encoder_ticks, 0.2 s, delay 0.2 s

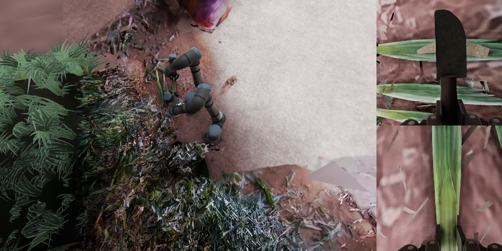R joints -174 -112 -122 -53 101 -146, -33 -630 30, 17 30 -94, 87 -49 0, 23. L joints -146 -119 -112 -22 65 -209, 148 -439 104, -20 -47 -86, 46 73 -50, 22. Camera 555 643 1993, -20 -33 -92, -85 52 0
68,768,666,1451,3202,388,23,392,700,770,1802,2784,-328,22

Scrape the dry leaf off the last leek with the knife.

68,768,666,1450,3202,388,0,308,611,889,1799,2810,-415,0
